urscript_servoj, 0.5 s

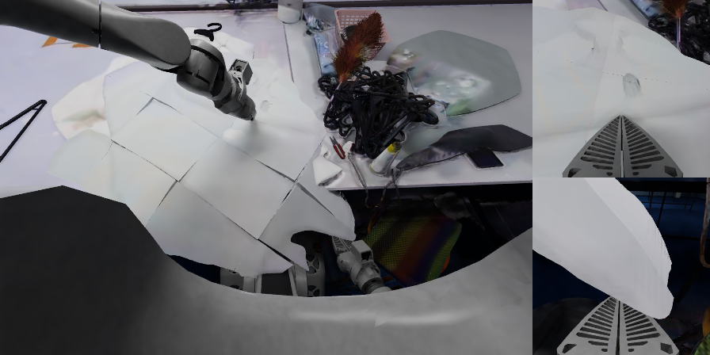R joints -108 -3 7 -62 -4 33 16, 124 -233 -175, 81 19 -55, 23 -97 1, 0. L joints -29 44 130 -112 -120 13 36, 437 82 121, 49 -21 -85, -40 -91 0, 0. Base. Head 0 60. Camera -110 26 653, 50 1 -86, 0 -100 -1
servoj([-1.8799, -0.0598, 0.1278, -1.0884, -0.0734, 0.5733, 0.2730]) # right
rq_move(255) # right
servoj([-0.5136, 0.7719, 2.2644, -1.9514, -2.0961, 0.2303, 0.6322]) # left
rq_move(255) # left
set_base([0.000, 0.000, 0.0000])
set_head([0.0000, 1.0417])

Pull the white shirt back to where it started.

servoj([-1.8799, -0.0593, 0.1278, -1.0919, -0.0735, 0.5707, 0.2730]) # right
set_base([0.000, 0.000, -0.0002])
